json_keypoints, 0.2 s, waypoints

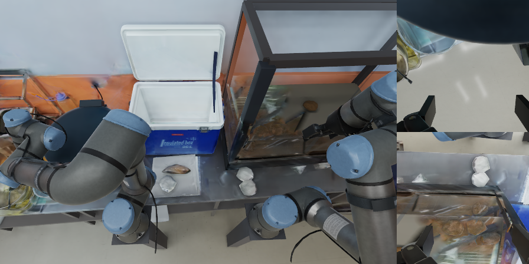R 189 -400 628, 18 1 -98, -10 100 0, 87. L 181 678 366, -31 19 -93, -37 -93 -7, 88. Camera -164 24 1234, 54 -3 -84, -3 -100 2
{"right": {"points": [166.9, -402.1, 746.1, 193.9, -453.8, 628.4, 183.6, -347.1, 627.9]}, "left": {"points": [218.9, 655.4, 477.9, 161.6, 628.1, 362.8, 201.0, 728.0, 369.8]}}

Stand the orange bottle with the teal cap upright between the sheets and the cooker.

{"right": {"points": [167.0, -402.0, 746.3, 193.9, -453.7, 628.5, 183.8, -347.1, 628.1]}, "left": {"points": [230.3, 695.1, 452.8, 190.4, 652.5, 335.0, 228.7, 753.0, 334.8]}}
